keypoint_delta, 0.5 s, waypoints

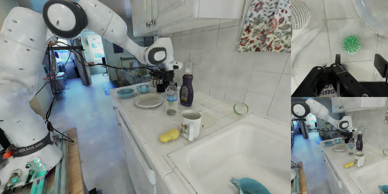R 148 300 741, 15 99 6, -35 -1 94, 60. Camera 376, -3 38 92, 100 7 0

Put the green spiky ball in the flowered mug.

R497532495499500504502501496
